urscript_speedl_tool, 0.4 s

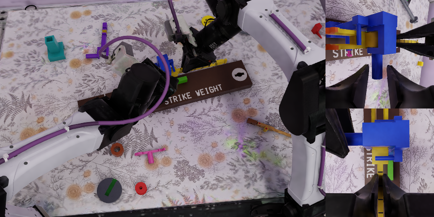R 51 671 431, -72 66 -21, -27 1 96, 8. L 8 656 375, 32 50 80, 66 -72 19, 26. Camera 813, -1 91 42, 100 1 0

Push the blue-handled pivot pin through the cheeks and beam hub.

speedl(in_tool([0.000, -0.001, 0.002, 0.00, 0.01, 0.02]), a=5) # right
rq_move(195) # right
speedl(in_tool([0.000, 0.000, 0.000, 0.00, 0.00, 0.00]), a=5) # left
rq_move(175) # left
